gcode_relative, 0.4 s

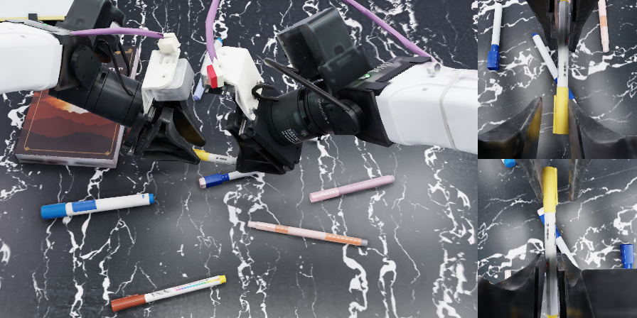R 290 -18 70, 16 73 -66, 97 -22 -1, 9. L 310 42 67, -18 -90 -40, -98 20 0, 24. Camera -117 -2 701, 54 -2 -84, -2 -100 1

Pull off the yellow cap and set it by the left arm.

T1 G91 G1 X1.4 Y-0.8 Z1.2 A0.0 B0.0 C-0.2 S0.0
T2 G91 G1 X-0.6 Y0.5 Z-0.2 A0.0 B0.2 C0.0 S0.0
